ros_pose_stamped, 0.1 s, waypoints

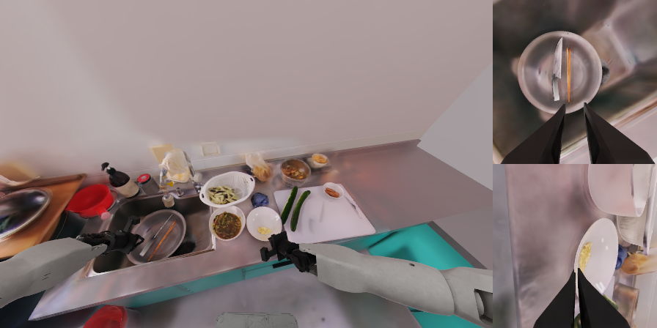R 421 -51 246, 54 42 -73, 73 20 65, 3. L 413 574 245, 41 -13 -91, -30 -95 0, 29. Base. Camera 153 61 998, 72 1 -69, 1 -100 0
right_pose: {position: {x: 0.4209, y: -0.0513, z: 0.2461}, orientation: {x: 0.528, y: 0.765, z: 0.352, w: 0.111}}
right_gripper: {position: 0.0032}
left_pose: {position: {x: 0.4131, y: 0.5737, z: 0.2453}, orientation: {x: 0.965, y: -0.146, z: 0.215, w: 0.034}}
left_gripper: {position: 0.0288}
base: {forward: 0.0000, left: 0.0000, turn_left: 0.000}

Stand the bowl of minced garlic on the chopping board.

right_pose: {position: {x: 0.4264, y: -0.0657, z: 0.2689}, orientation: {x: 0.529, y: 0.764, z: 0.350, w: 0.118}}
right_gripper: {position: 0.0000}
left_pose: {position: {x: 0.4134, y: 0.5728, z: 0.2449}, orientation: {x: 0.965, y: -0.146, z: 0.216, w: 0.035}}
left_gripper: {position: 0.0303}
base: {forward: 0.0000, left: 0.0000, turn_left: 0.001}
